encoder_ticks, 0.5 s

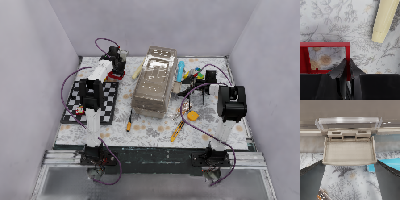R joints -3 113 62 7 -74 -42, 415 -165 86, 24 95 -20, 97 -25 -2, 89. L joints -8 133 116 -41 6 9, 544 219 68, 51 -17 -84, -32 -95 0, 5. Camera -190 -3 947, 52 3 -86, 1 -100 -2
2019,3336,2753,2127,1206,1575,89,1958,3561,3364,1581,2114,2154,5

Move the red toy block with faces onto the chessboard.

2021,3334,2750,2134,1216,1564,77,1958,3289,3037,1655,2068,2085,0
